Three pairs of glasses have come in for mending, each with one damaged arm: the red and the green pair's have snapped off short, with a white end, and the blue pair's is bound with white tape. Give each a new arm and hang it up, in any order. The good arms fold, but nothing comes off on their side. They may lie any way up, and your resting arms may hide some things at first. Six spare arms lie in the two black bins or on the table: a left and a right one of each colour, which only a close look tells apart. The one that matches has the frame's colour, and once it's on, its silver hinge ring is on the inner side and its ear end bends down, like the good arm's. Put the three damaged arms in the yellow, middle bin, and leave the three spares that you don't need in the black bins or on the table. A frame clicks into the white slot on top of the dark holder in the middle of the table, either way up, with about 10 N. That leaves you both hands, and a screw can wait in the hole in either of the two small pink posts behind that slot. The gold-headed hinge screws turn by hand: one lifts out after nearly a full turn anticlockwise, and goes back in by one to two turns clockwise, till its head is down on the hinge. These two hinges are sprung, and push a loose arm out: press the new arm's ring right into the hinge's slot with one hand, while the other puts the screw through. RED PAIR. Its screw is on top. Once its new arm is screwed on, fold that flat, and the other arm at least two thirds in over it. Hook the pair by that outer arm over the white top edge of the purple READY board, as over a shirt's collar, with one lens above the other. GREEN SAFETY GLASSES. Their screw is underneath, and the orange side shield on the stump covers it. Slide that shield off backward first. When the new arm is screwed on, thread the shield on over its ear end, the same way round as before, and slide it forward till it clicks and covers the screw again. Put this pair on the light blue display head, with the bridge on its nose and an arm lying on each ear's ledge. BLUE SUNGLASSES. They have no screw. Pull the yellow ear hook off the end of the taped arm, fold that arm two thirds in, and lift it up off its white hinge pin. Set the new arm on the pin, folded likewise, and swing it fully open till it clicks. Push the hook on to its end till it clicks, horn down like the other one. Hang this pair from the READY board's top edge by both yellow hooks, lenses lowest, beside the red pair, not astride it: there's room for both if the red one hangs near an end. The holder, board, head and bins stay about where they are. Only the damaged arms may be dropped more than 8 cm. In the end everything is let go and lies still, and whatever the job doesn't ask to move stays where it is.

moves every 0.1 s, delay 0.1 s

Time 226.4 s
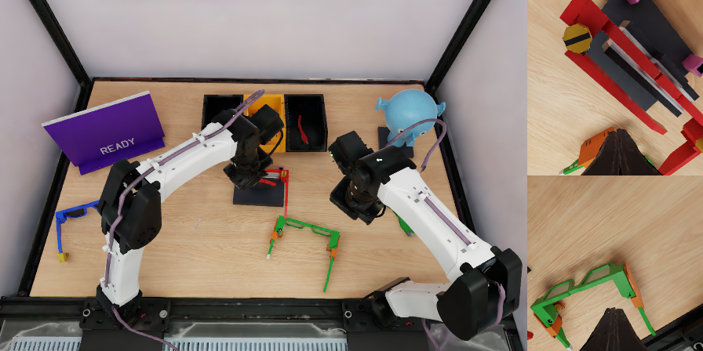C560 R551703346502599512576507435000 L496712368511599509576486563000

R470498544499498512500 L500500501501500503500
R476498527500497510500 L501500501502500503500
R482497511501496509500 L501500501
R484495507501496508500 L501503501
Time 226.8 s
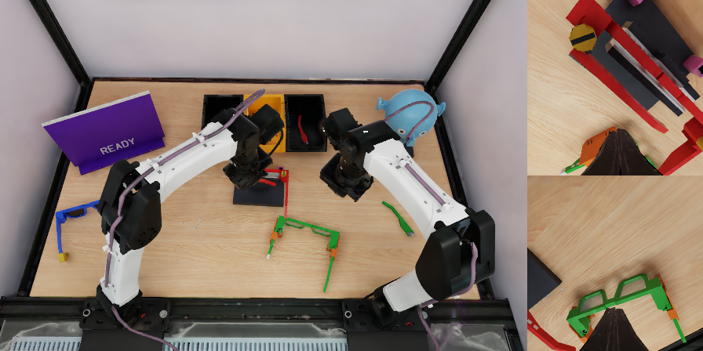C560 R547704357498599510574508433000 L496711368510599509576486563000

R485495507501496507500 L500504501
R486495507501496507500 L499504502
R487496507501497506500 L500504501
R490499505500498504500 L500505501
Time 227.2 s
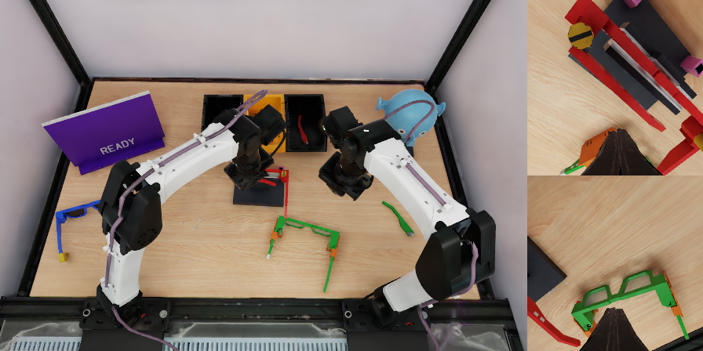C560 R545703358494599510575511435000 L496710368509599511576486563000

R494501504 L500505500
R497502502 L500504500
hold
hold
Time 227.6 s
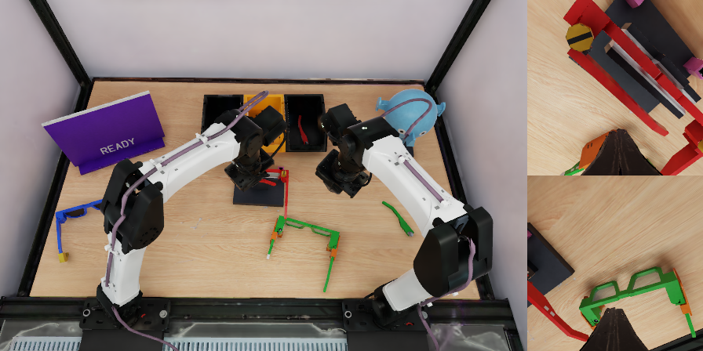C560 R543703359491599510575513436000 L496712368508599510576488563000

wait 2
L481491493509512502500
L461483487518525505500
L443474480526537507500
L440458483533544506500
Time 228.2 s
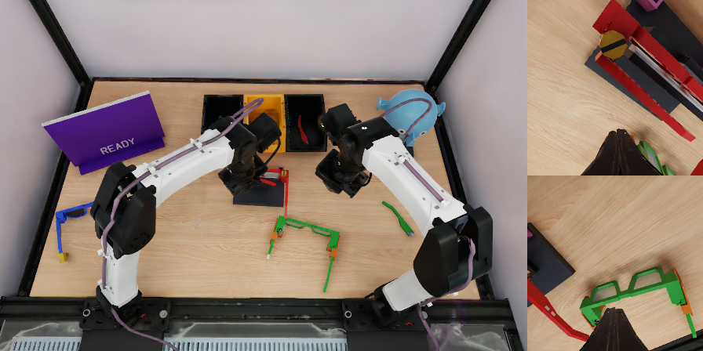C560 R543703359491599510575514436000 L489713364505599513583489555000

R479509501502488498500 L444454490537548505500
R456518503503476497500 L444462492537549507500
R445528504503470496500 L442469492536548510500
R444534506504470497500 L443471491536549512500
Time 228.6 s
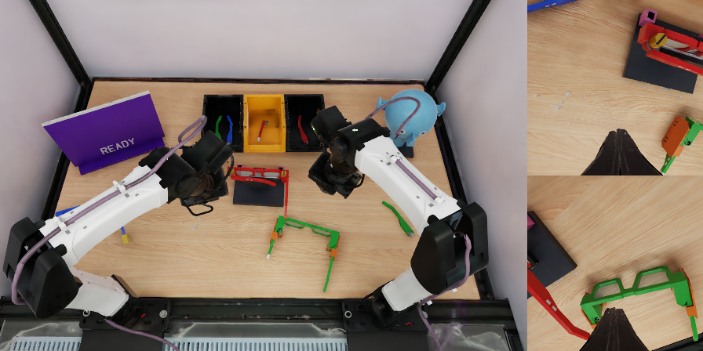C560 R536706359491599509583513445000 L471700356514591539597480512000

R464535508504480498500 L446469489537550512500
R478534508505489499500 L449469486536552513500
R481527504503495499500 L472480490526542511500
R480522499501497498500 L495491494516532508500
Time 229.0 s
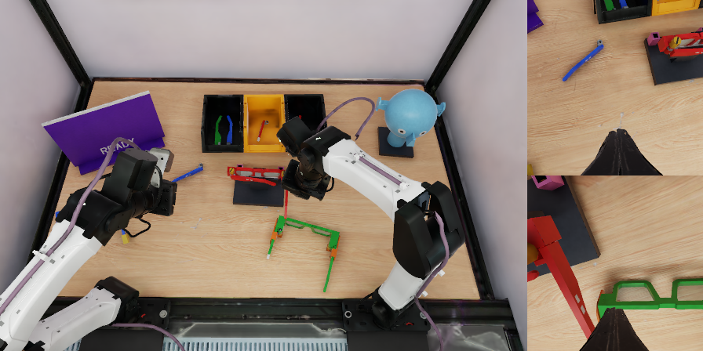C560 R523715360490599510592513463000 L448689352524575561596491473000

R473514497 L514502497507525505500
R470508498 L516508499502517503500
R467501503 L511506500502511501500
R467499507502502500500 L509504500502508499500
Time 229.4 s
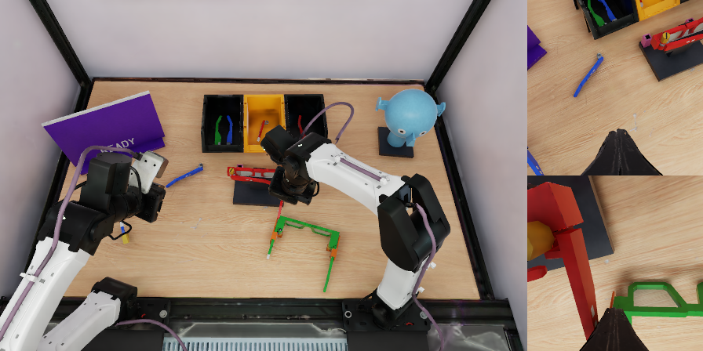C560 R516719360491599509594512467000 L447687351531572562589500455000

R471500510 L507502501502506499500
R475501511 L505499502502503498500
R482502511499503498500 L503497503
R487502509499502498500 L501498502
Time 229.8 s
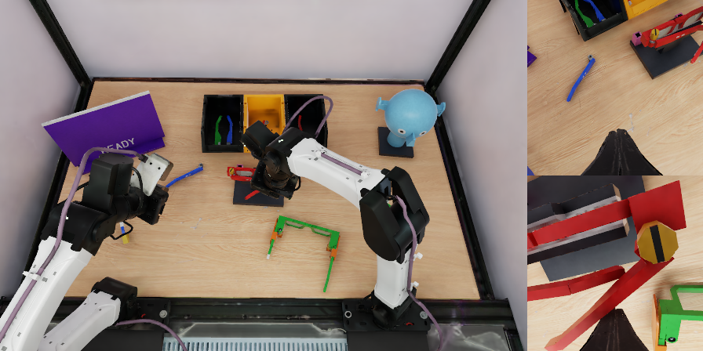C560 R505719364489599511593514467000 L449688351535572560586501449000

R495502503499502498500
R500502499499501497500
R503494494499501497500 L498501500
R504486492499501497500 L498501500
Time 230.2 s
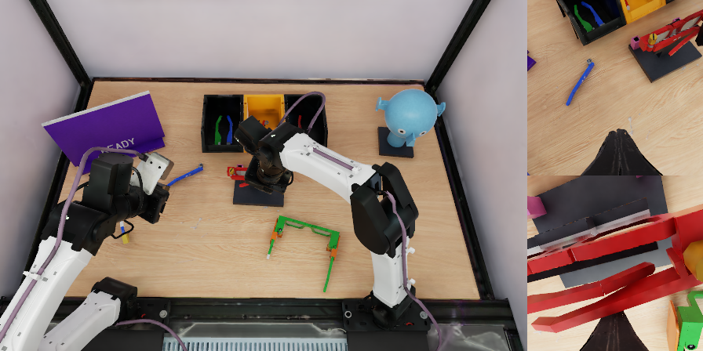C560 R502719367488599512593515466000 L450688351536571561586501448000

R504479489498501497500
R505475487498500497500
R506480488498500497500
R507487488499500497500
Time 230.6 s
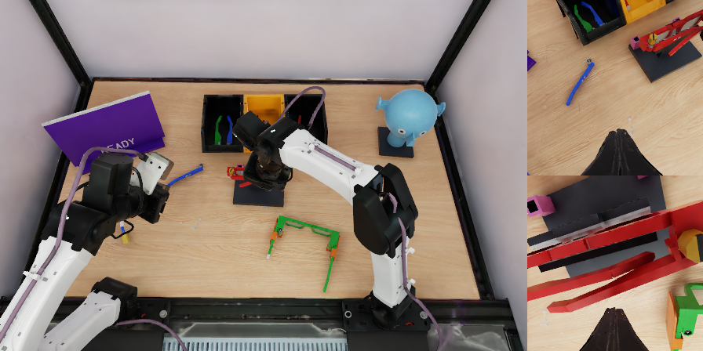C560 R502714367489599511593515466000 L450688351536571561586501448000

R507492490
R506493491
R505493492
R504493493
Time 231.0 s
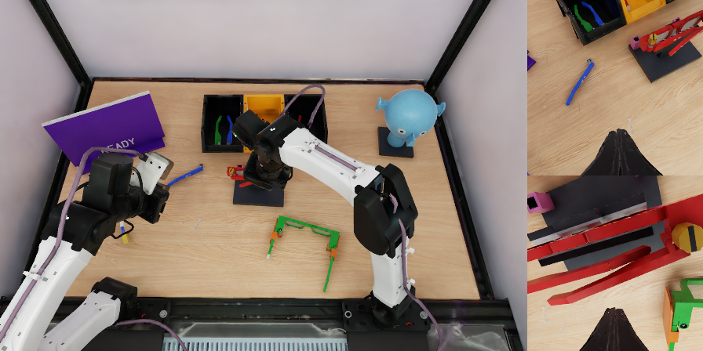C560 R502713366490599511593513466000 L450688351536571561586500449000

R504493493
R504495495
R503498497
R503502499
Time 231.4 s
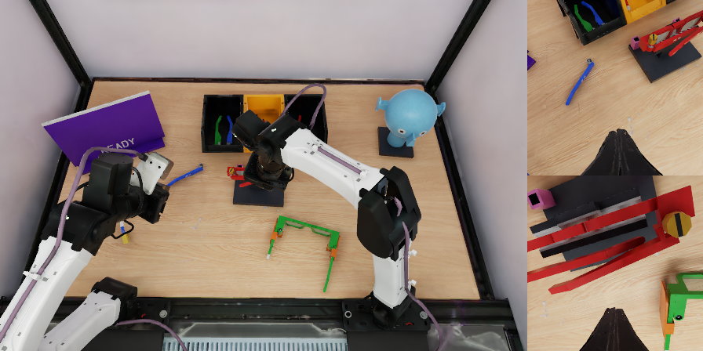C560 R503710364490599512593514466000 L450688351536571561586500449000

R502505499
R501505499
R501505499
R501505499
R501505500
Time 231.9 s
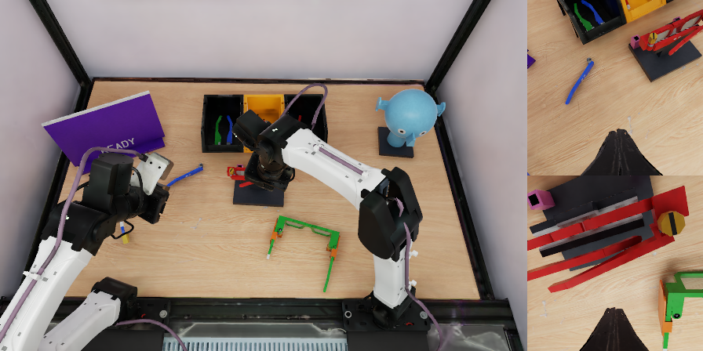C560 R503710364490599512593513466000 L450688351536571561586500449000

R500503500
R500502500
R500502500
R500502500
R500502500
R500502500
R500502500
R500502500
R500502500
R500502500
R501498505501483499524 L511516512490499493500
R502493510503466498524 L521532523480499487500
R504492515504451497520 L531546534471498480500
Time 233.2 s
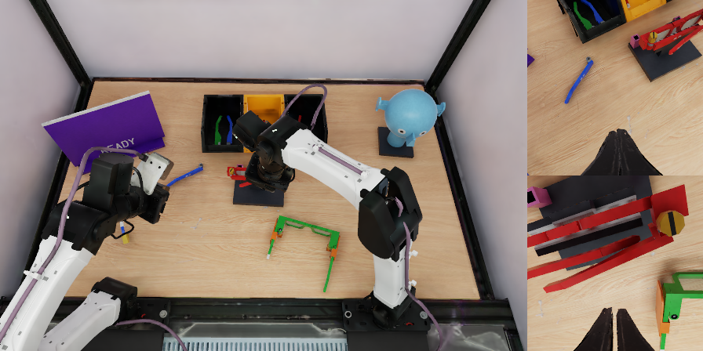C560 R503711364491599511595512471014 L450690352536573558586497450000

R503488518504443498500 L538550539468498476500
R502487521505438499500 L542542539471498472500
R501487519505435500500 L545532541474497469500
R501489517505434500500 L547524545475497468500
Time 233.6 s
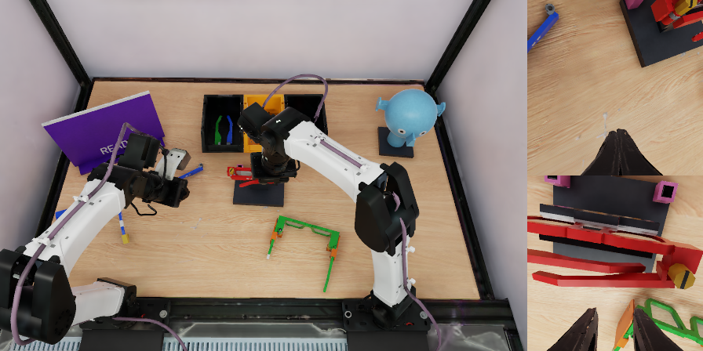C560 R506710368491599509598507519024 L458713361546585527586465463000

R501489517505433501500 L548522549475496468500
R501489517505433502500 L547523548474497468500
R501489517506433502500 L546525545473496468500
R502489516506433503500 L542518534480497473500
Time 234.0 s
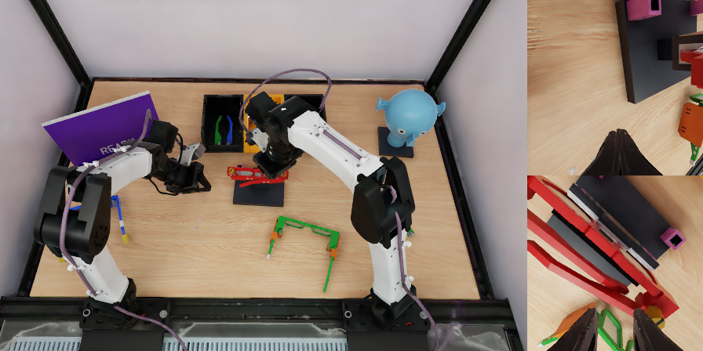C560 R508710373490599505571504570024 L469728373564577505576437484000

R502489516507432504500 L539511523486498479500
R499497512505445505500 L529495512494499485500
R496505509504458505500 L521486511499500489500
R494504505503474505500 L516484507502502491500
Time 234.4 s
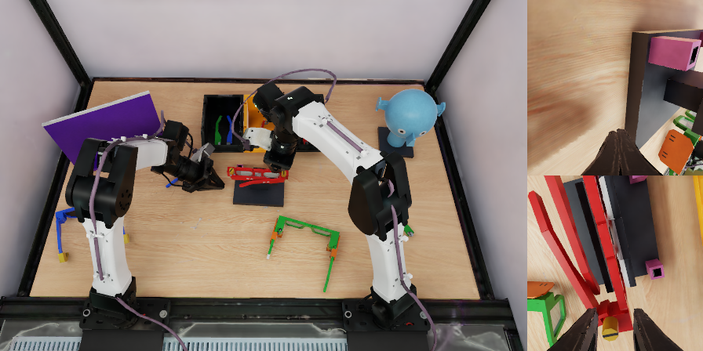C560 R511710377488599502523501597024 L476736379574567496567426500000

R493501503502484505500 L513485506502502493500
R493499503501491505500 L511487504502502494500
R493498503501495505500 L510488504501502494500
R493498503501497505500 L509489503501502495500
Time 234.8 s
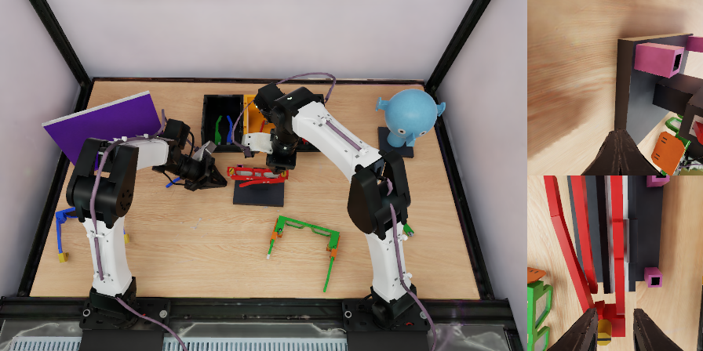C560 R511711377488599500507500600024 L478734380577564497564423499000

R493498503500498505500 L506492502501502496500
R494498503500499505500 L503497500
R496498502500500503500
R498499503 L499502499
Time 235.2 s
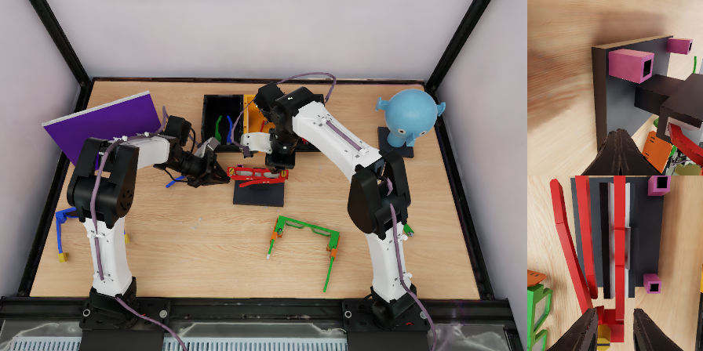C560 R510711378485599500505501600024 L480732381579561497561421497000

R499499502 L499503499
L499502499
L499502499
hold
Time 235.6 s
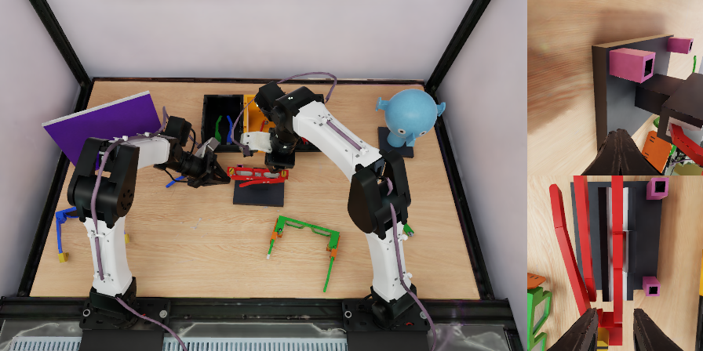C560 R509711378484599500505501600024 L480732381579561496561420498000

hold
hold
R500498501
R500498501
R500498501
R500498501
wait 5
R500506500 L504504499
R499512501500500501500 L509508498500500502500
R498515501 L514511498
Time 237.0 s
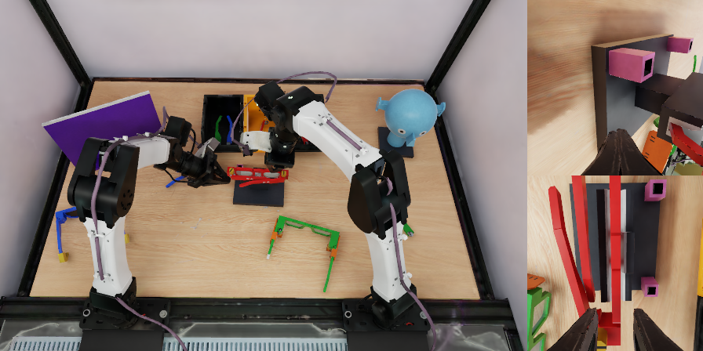C560 R509711378483599501505500600024 L480732381579561496561420497000

R498519500 L516513498500500503500
R499521499 L512513500
R498521499 L509513501499498502500
R498518498 L501514501498497504500
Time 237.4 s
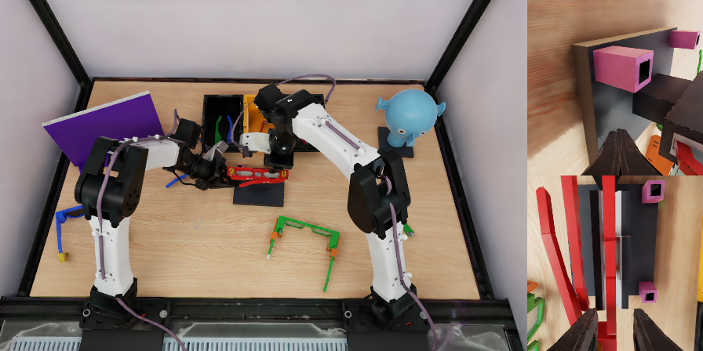C560 R508714379483598502505499600024 L486735380579561494561421494000

R499514497 L496517499497496505500
R499510496 L495514499497496505500
R500508496 L494514497496496505500
R500508495 L492517496496496506500
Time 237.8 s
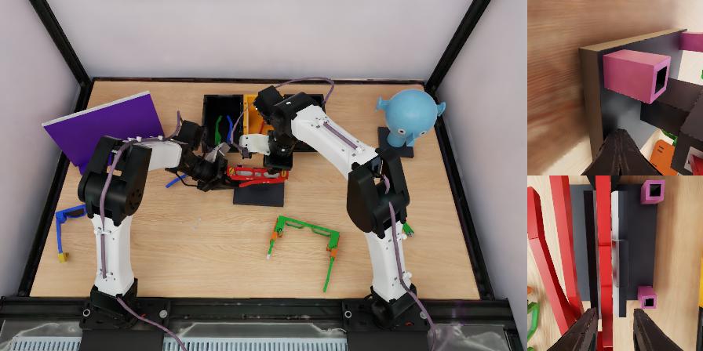C560 R508716380482598502505499600024 L486737380578563494562422495000

R500508495 L491519494495496507500
R500507495 L491519494495496507500
R499504497 L490521493495496508500
R499501498 L489524492494496509500
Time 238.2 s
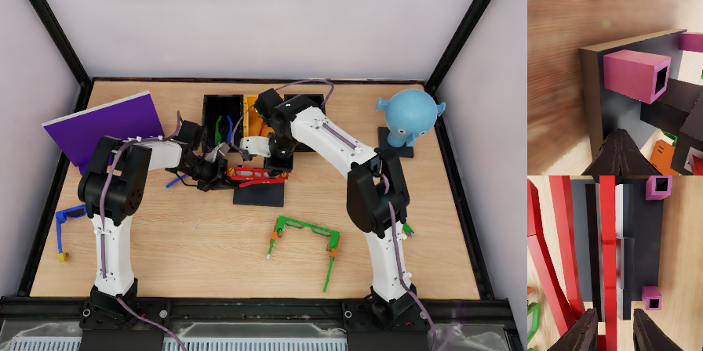C560 R508717379483599501505500600024 L486737380578563494562422495000

L488526491493496510500
L487527490493496510500
R499499499500500500476 L487527490493496510500
R499498500500500500476 L487527490493496510500
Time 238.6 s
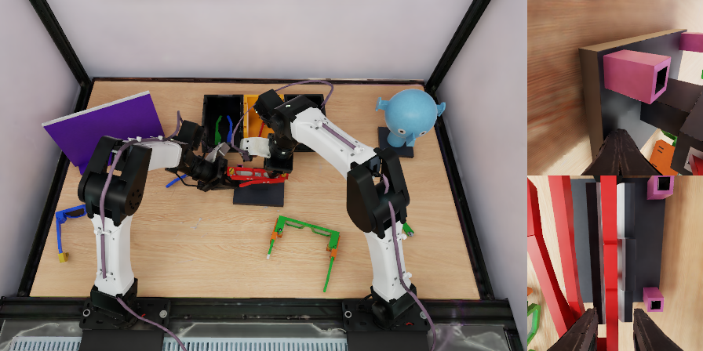C560 R508718379483599501505500600019 L486737380578563494562422495000

R500499500500500500488 L487527490493496510500
R500499501501500500495 L487527490493496510500
R500498501501500500495 L488527490493496510500
R500499501501500500495 L487527490493496510500
L487527490493496510500
L487527490493496510500
L487527490493496510500
L487527490493496510500
L487527490493496510500
L487527490493496510500
L487527490493496510500
L487527490493496510500
L487527490493496510500
L488527490493496510500
R498496502501500501495 L487527490493496510500
R497493503502500502495 L487527490493496510500
R496490504503500503495 L487527490493496510500
R494487505503500504495 L487527490493496510500
R493484505504500505495 L487527490493496510500
R491481507505500506495 L487527490493496510500
R491478506505500506495 L487527490493496510500
R491476506505500506495 L487527490493496510500
R495475504503500504495 L487527490493496510500
R498474502502500502495 L487527490493496510500
R500464501501500501495 L487527490493496510500
R500455500500500500495 L487527490493496510500
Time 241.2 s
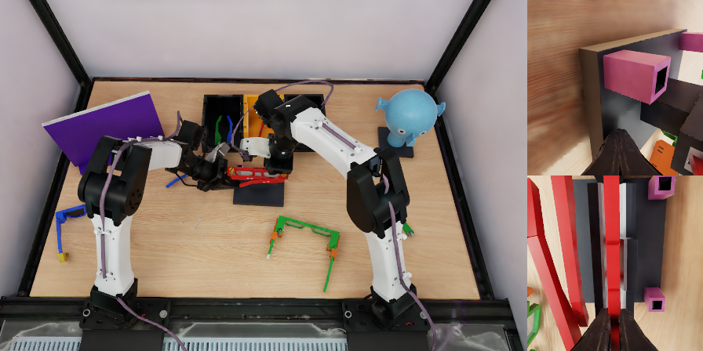C560 R509717379483599500505501600007 L486737380578563494562422495000

R500459500 L487527490493496510500
R500474500 L487527490493496510500
R503493495497500498495 L487527490493496510500
R505499492496500497495 L488527490493496510500
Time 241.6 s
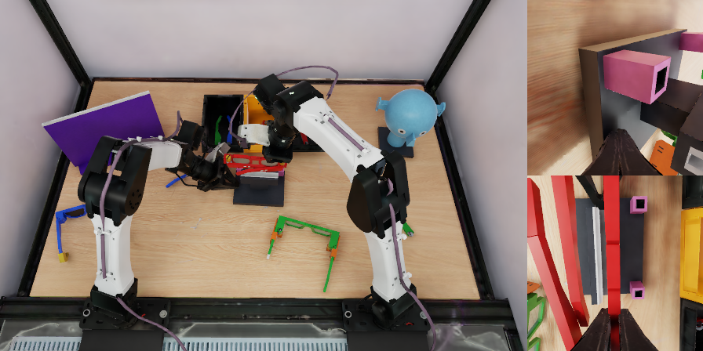C560 R507707380481598504505497600007 L486737380578563494562422495000

R503498495497500498495 L487527490493496510500
R501499499 L487527490493496510500
L487527490493496510500
L487527490493496510500
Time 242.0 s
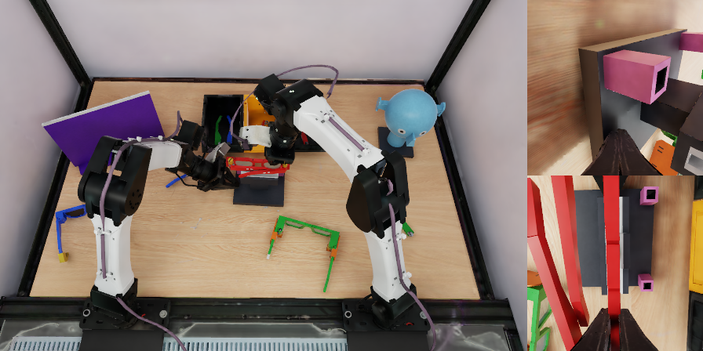C560 R508706379483599501505500600007 L486737380578563494562422495000

R499502500 L487527490493496510500
L487527490493496510500
L487527490493496510500
L487527490493496510500
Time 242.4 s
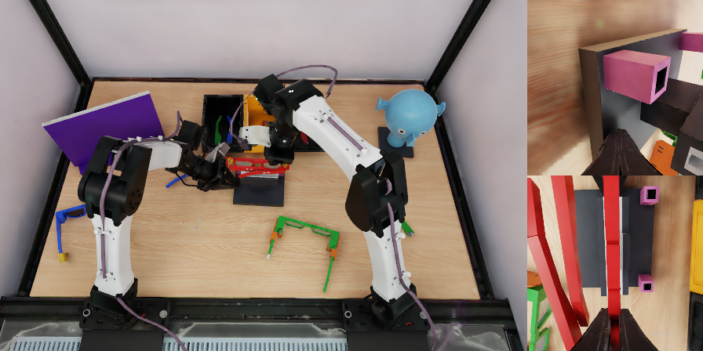C560 R508707379483599500505500600007 L486737380578563494562422495000

R500488497507493500495 L494514495496497505500
R500477493513486500495 L500501501499498500500
R502471488525473499495 L489491502
R500465482535462499495 L477482503
R498462480544455499495 L474466497504503500500
R495461487549452498495 L475451491509508499500
